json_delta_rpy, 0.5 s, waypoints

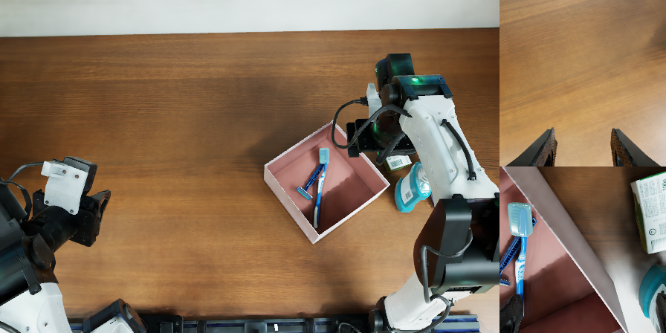R 349 -242 132, 7 1 -100, 4 -100 -1, 84. L 224 272 250, 70 -24 -68, -32 -95 0, 35. Camera -1 7 920, 37 0 -93, -1 -100 -1

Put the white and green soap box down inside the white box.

{"right": {"position": {"x": 46.8, "y": -76.8, "z": -22.9}, "rotation": {"roll": 0.5, "pitch": 3.2, "yaw": 13.4}, "grip": 0.87}, "left": {"position": {"x": -0.2, "y": -0.2, "z": 0.3}}}
